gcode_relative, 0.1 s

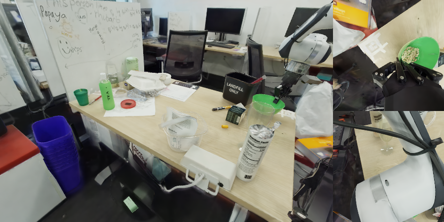R 479 -456 78, 8 22 -97, 28 93 23, 5. Camera 266 531 505, 64 -55 -53, -64 -77 2

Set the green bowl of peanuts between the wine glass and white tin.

G91 G1 X-2.2 Y0.6 Z2.7 A0.0 B0.0 C0.0 S0.0
